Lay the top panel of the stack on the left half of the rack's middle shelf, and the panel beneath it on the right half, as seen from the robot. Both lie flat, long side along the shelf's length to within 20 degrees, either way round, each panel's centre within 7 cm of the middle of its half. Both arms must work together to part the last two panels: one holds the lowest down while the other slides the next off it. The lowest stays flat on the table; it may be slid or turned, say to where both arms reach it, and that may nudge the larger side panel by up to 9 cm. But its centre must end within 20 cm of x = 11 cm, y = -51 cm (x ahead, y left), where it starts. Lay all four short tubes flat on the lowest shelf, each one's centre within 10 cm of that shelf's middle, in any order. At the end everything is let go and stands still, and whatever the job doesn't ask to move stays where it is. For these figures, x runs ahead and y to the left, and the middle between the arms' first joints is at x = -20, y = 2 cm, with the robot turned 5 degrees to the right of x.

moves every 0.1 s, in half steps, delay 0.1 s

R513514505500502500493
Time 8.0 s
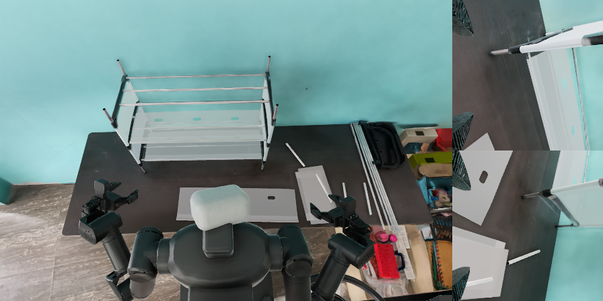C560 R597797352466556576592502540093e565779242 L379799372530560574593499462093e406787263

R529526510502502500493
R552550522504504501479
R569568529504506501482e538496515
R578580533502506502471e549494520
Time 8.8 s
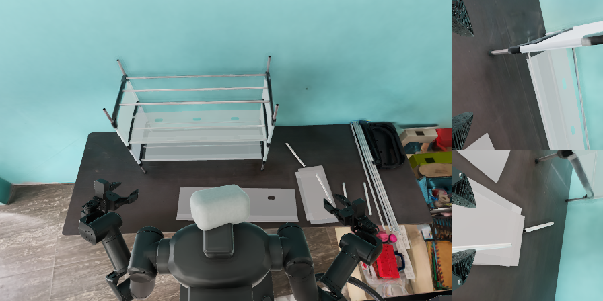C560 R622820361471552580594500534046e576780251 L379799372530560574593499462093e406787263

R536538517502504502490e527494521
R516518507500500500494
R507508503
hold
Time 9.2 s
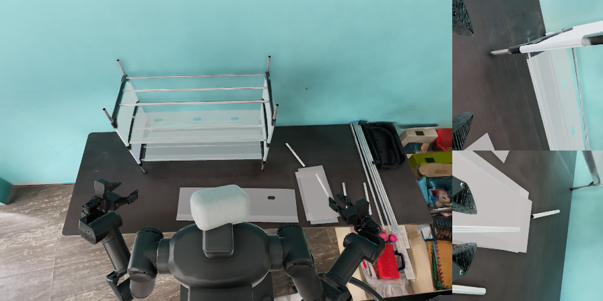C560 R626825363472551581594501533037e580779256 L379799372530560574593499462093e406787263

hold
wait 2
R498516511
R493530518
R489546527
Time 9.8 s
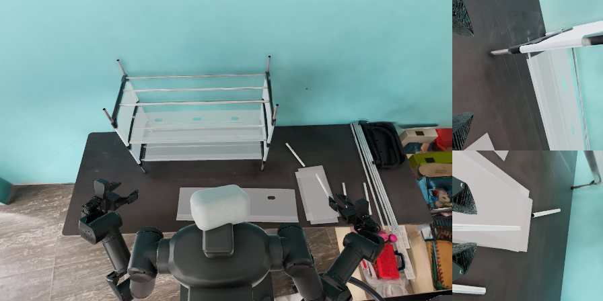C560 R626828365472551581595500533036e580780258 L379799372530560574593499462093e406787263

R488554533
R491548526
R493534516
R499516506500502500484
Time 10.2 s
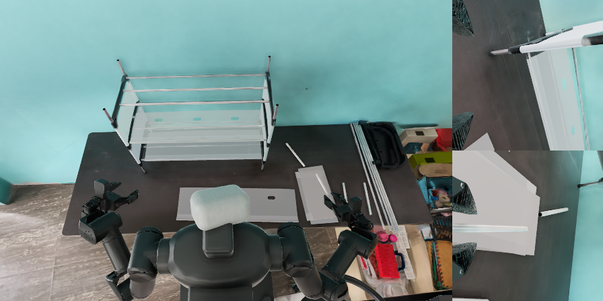C560 R624837370472551581595501533036e580782262 L379799372530560574593499462093e406787263

R500504500500502500484
R500500498500500500467
R500500498500500500475e507494493
R500500498500500500485e507494493
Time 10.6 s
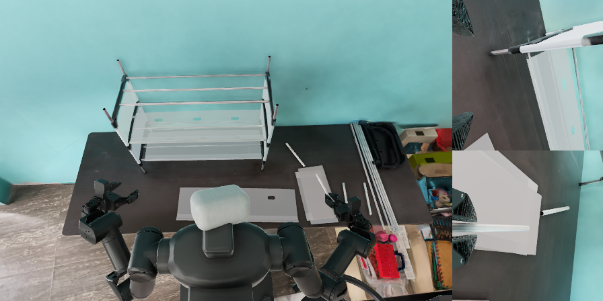C560 R625837370472551582595501532011e580782263 L379799372530560574593499462093e406787263

R497502496500498500490
R498500498500500500490
R500500500500500500490
hold
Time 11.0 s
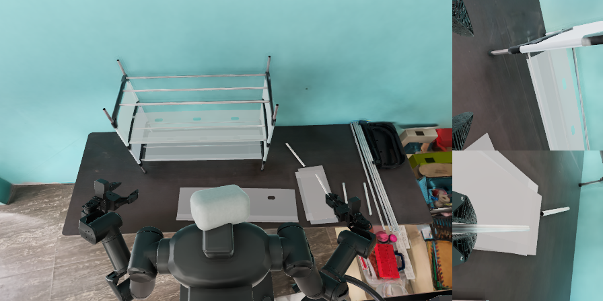C560 R624837370472551581595500532011e581781262 L379799372530560574593499462093e406787263

hold
R500476500
R500450500
R477432499
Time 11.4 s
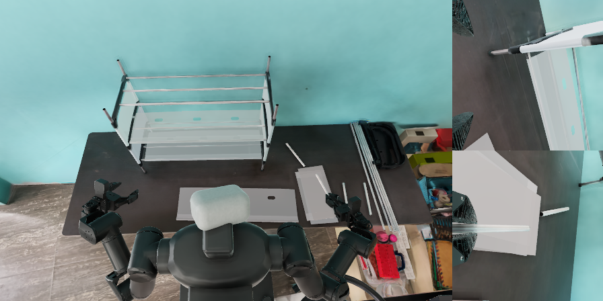C560 R624833370472551581595501532011e580781259 L379799372530560574593499462093e406787263

R452434496504498499490
R410452490504496501490
R383466487506496501490
R364476485504494501490e444488428
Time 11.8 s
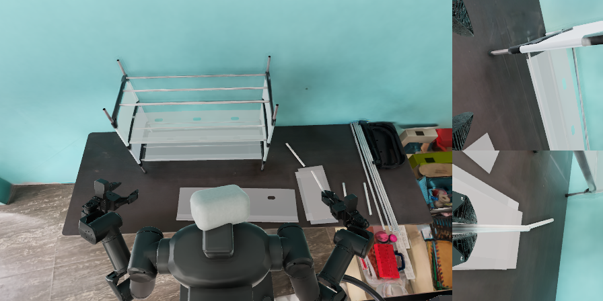C560 R609823368471549582594500533011e573780250 L379799372530560574593499462093e406787263

R362476486504494501490e456476425
R357476483504494501490
R356478483505494503490
R359476488505494503490e466468444
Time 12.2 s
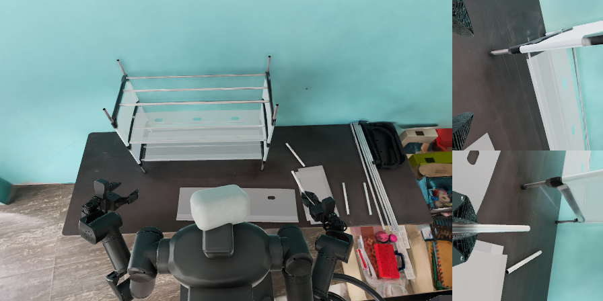C560 R581819366468546583593500536011e563777238 L379799372530560574593499462093e406787263

R361474492505494503490e485462446
R356476497502492502490
R357474509502492502490
R358470525503494504490e505496497
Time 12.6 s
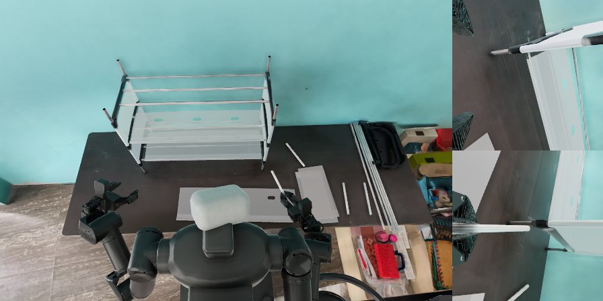C560 R555814366465544583592499539011e558773231 L379799372530560574593499462093e406787263

R362468535503494504490e523506514
R359468539502490502490
R361464547502492502490
R361460551505494503490e515546571
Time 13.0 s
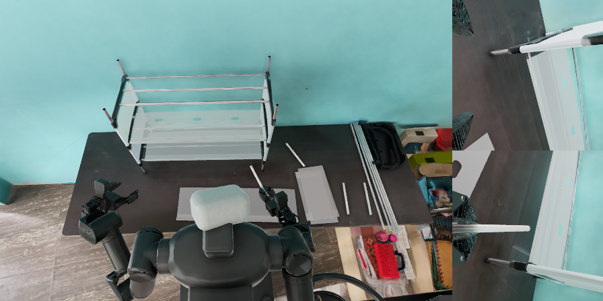C560 R530811373463545581591500541011e559777237 L379799372530560574593499462093e406787263

R362456553505492503490e515550585
R361460549504490501490
R364456555507492503490
R364462553503494504490e466544611
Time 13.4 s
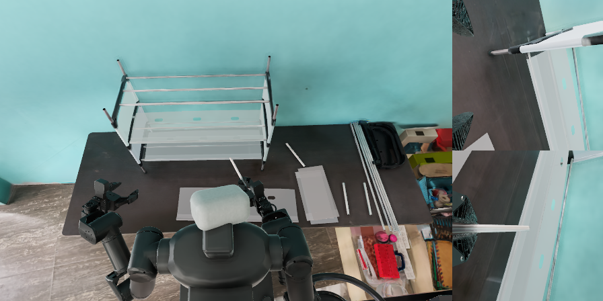C560 R504804383460543581589500545011e556786254 L379799372530560574593499462093e406787263

R369466556502494502490e462536620
R372470563502494500490
R377480568500496500490
R389486576498496498490e445504628
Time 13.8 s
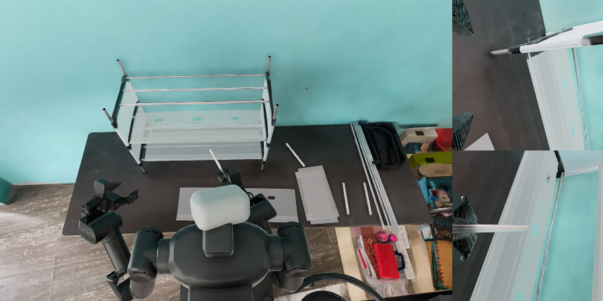C560 R480801395458544579589500546011e547791277 L379799372530560574593499462093e406787263

R399496582495496497490e477492648
R408498590495498495490
R411502592495500495490
R425502581497500496490
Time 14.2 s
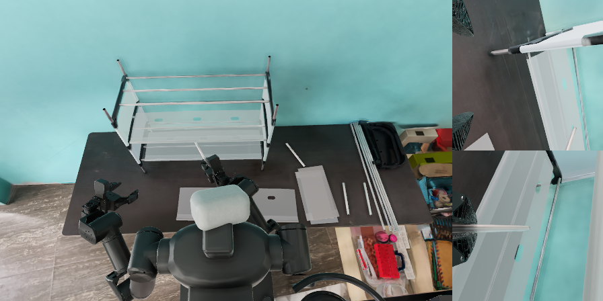C560 R460802410458549576588502547011e541788302 L379799372530560574593499462093e406787263

R439506570497498495490
R465518540e508466570
R488524519
R501524504500500498514
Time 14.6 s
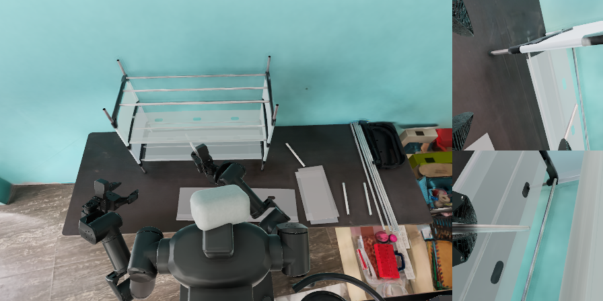C560 R452805419459551576588501548011e541782318 L379799372530560574593499462093e406787263

R500506500500500500509
R500496500500500500507e518490517
R500498500e518490517
R503498505
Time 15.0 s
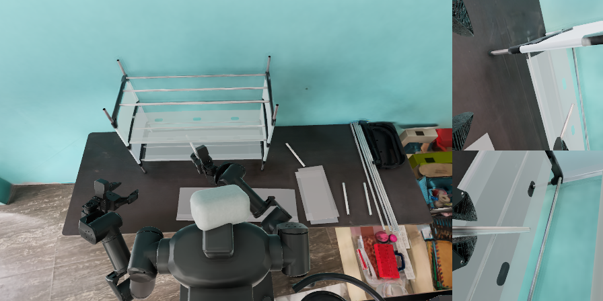C560 R452806419459551575588501548019e542782319 L379799372530560574593499462093e406787263

hold
hold
hold
hold
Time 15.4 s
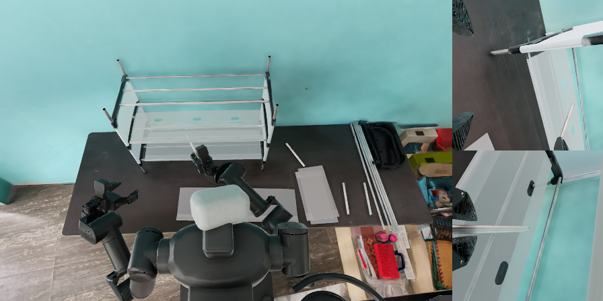C560 R452806419459551575588501548019e543781320 L379799372530560574593499462093e406787263

hold
hold
hold
R510490480
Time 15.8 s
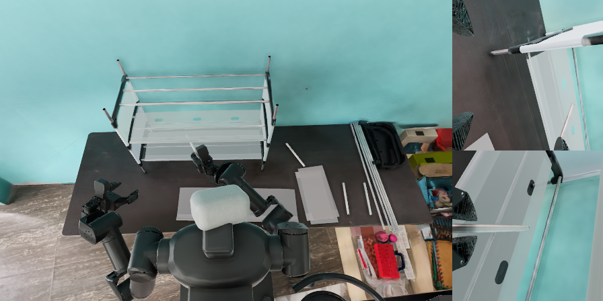C560 R452806419459551575588501548019e544782319 L379799372530560574593499462093e406787263

R522478459
R554472436
R583472426498500500500e586516460
R614490438496500499505e606508458
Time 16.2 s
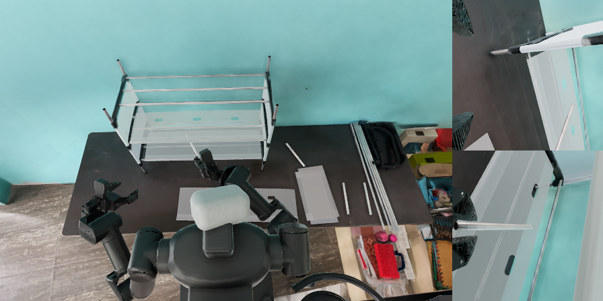C560 R462802408459552575588501548019e553783313 L379799372530560574593499462093e406787263

R627498453495500497505
R637506459495502497507
R634504458495500497505
R636508458495500497506
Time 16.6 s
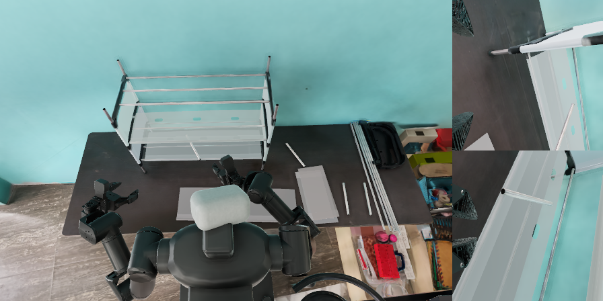C560 R487803399460556572588501548025e575782303 L379799372530560574593499462093e406787263

R636506458495500497500
R639508461495500497506e595458415
R640510467495500495500e588448412
R645518478497502496505
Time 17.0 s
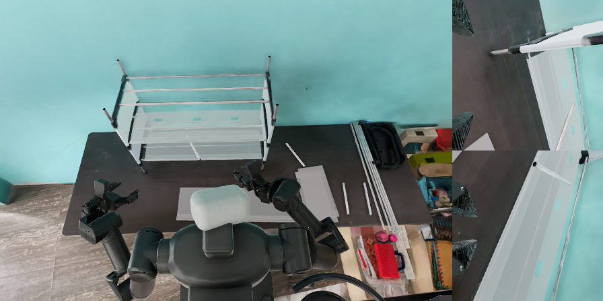C560 R514804391460559570587501549031e595773288 L379799372530560574593499462093e406787263

R643520489
R646532503
R646538513
R643540528500502498500e519468463
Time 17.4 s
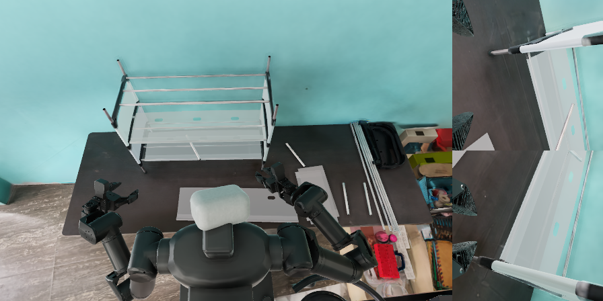C560 R541808392459558570587501549034e608760276 L379799372530560574593499462093e406787263

R637542539502502500500e504490481
R633542550504502501500
R630544555504502501500
R628544557504502501500
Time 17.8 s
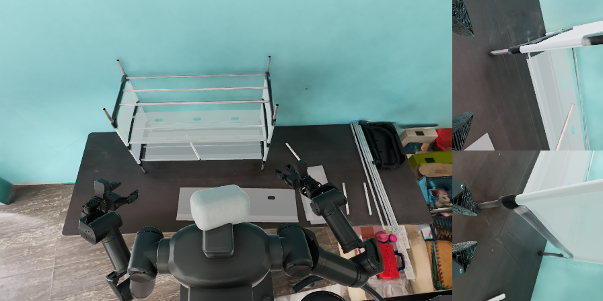C560 R567816401458556572587501550034e609758275 L379799372530560574593499462093e406787263

R626542558505500503500
R622540558505500503500
R620540557505502503500e471538565
R589530545e471532557
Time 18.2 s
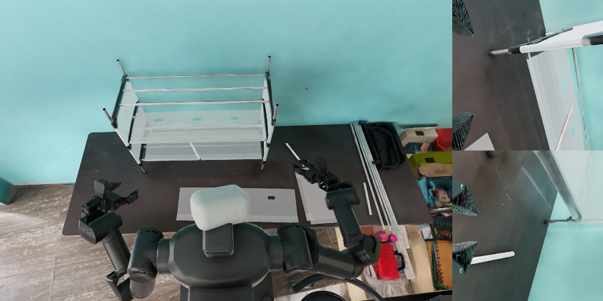C560 R591824412456552573586500551034e607761283 L379799372530560574593499462093e406787263

R562520534
R526504519
R507502507
hold
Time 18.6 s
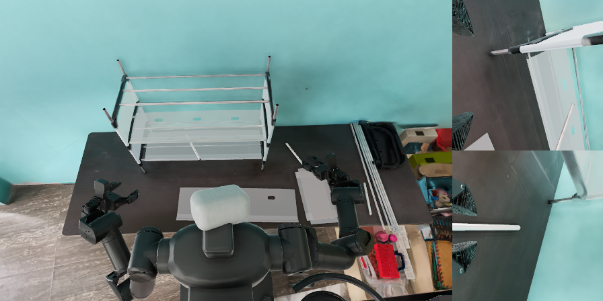C560 R599826417457551574587500550034e604764291 L379799372530560574593499462093e406787263

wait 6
R495516507
R491532514
R484550522
R483558528
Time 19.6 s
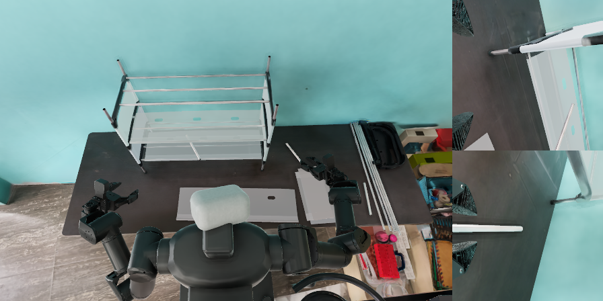C560 R597832419457552574587500550034e601767294 L379799372530560574593499462093e406787263

R486548521
R493534514
R501514506502500500486
R500504502502500500486
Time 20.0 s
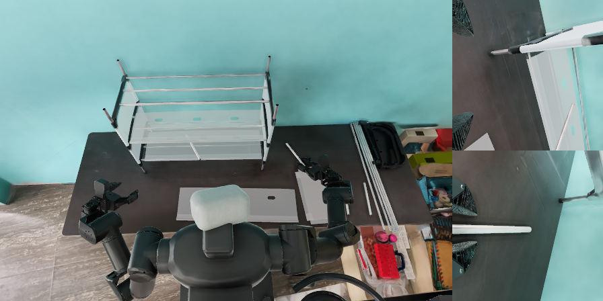C560 R595839422457551574587500550031e596770300 L379799372530560574593499462093e406787263

R502500498500502500469
R502500498500502500476
R504500499500500500485
R504502499500500500490
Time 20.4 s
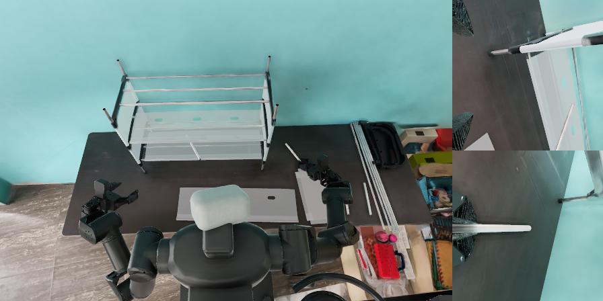C560 R595839422457551575587500550011e596770300 L379799372530560574593499462093e406787263

R504500499500500500490
R500500500500500500490
hold
R500476500
R500450500
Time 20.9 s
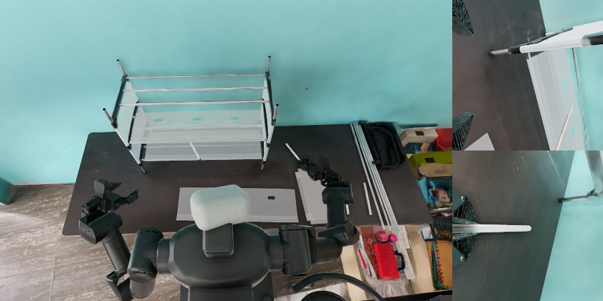C560 R595838421457551574587501550011e598769298 L379799372530560574593499462093e406787263

R492432479
R479434457
R456458415502500502490
R442470389
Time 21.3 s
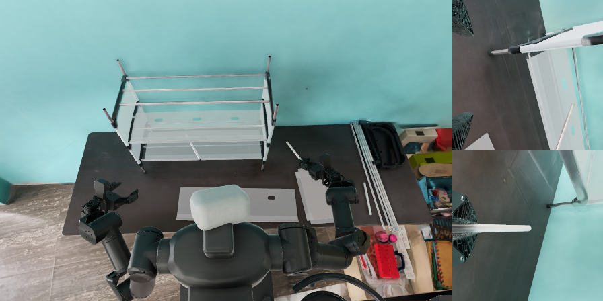C560 R591825414458549576587500549011e603765285 L379799372530560574593499462093e406787263

R434486369500498502490
R437482372502498502490e493480369
R437480372503498504490e477484370
R439478374503502504490
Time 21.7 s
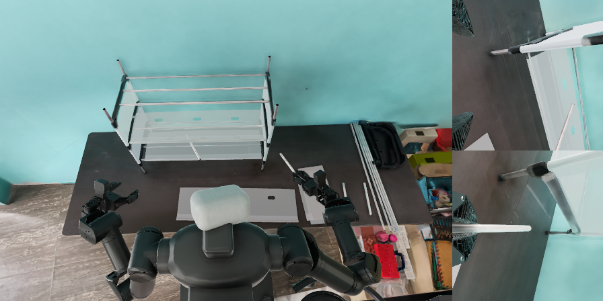C560 R578822389456547576587501550011e604759260 L379799372530560574593499462093e406787263

R440476378504502501490
R437478374
R424476389502500502490
R409472406e445466411
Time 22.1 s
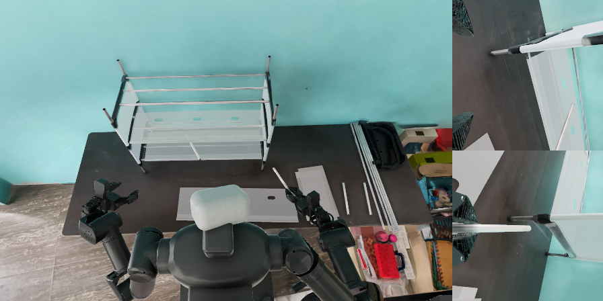C560 R565817366457545578587500549011e597754239 L379799372530560574593499462093e406787263

R387468456503500504490e455496452
R373466500
R367460540
R369460560
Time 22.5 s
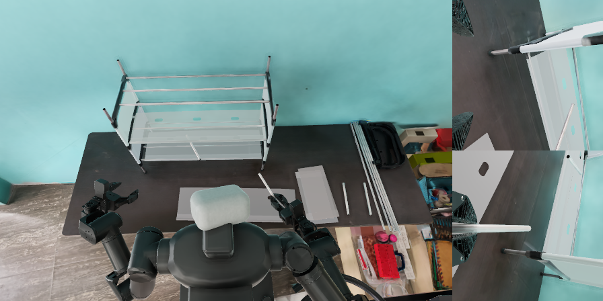C560 R542812363458545578588500547011e591756235 L379799372530560574593499462093e406787263

R372458571507498503490e481594577
R372456571507498503490e463602589
R370456574505498505490
R371452576505498505490
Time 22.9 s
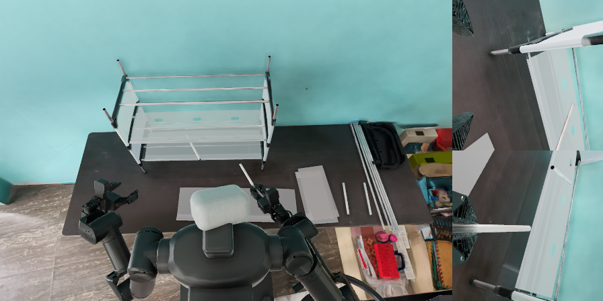C560 R519807376458545579588500547011e585773251 L379799372530560574593499462093e406787263

R373456575505498503490
R375458575
R379468578
R384476581500500500490
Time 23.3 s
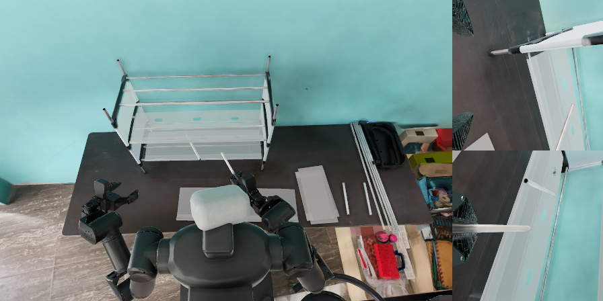C560 R495801390457543579588501547011e570787274 L379799372530560574593499462093e406787263

R393490583498500498490
R395490587498498498490
R406502589493498495490
R408504590493500495490
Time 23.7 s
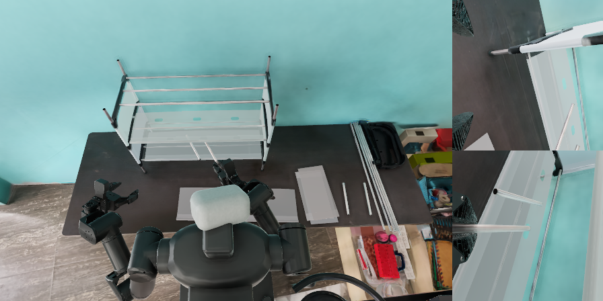C560 R475802406458548577588501548011e552790295 L379799372530560574593499462093e406787263

R422504579495500497490e449470598
R432508565495498497490e467468587
R464520542
R483526518
